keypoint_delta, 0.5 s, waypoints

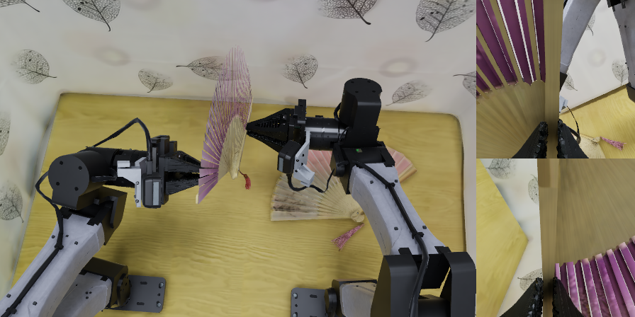R 27 639 299, -99 9 11, -3 -91 41, 10. L -38 558 187, 99 -9 -10, -5 51 -86, 10. Camera 876, 0 93 36, 100 0 0

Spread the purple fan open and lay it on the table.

R498508499500491500500511495 L498506497502495509500504491
